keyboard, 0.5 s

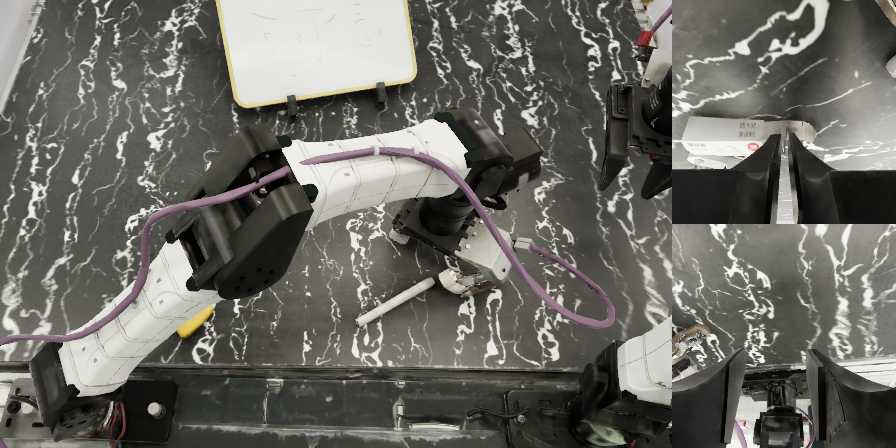R 370 576 372, 0 100 7, 98 1 -20, 49. L 105 693 365, -3 99 10, -52 7 -85, 5. Camera 707, 1 88 47, 100 -1 0

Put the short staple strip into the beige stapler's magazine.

L> d2 r1 s1 x5
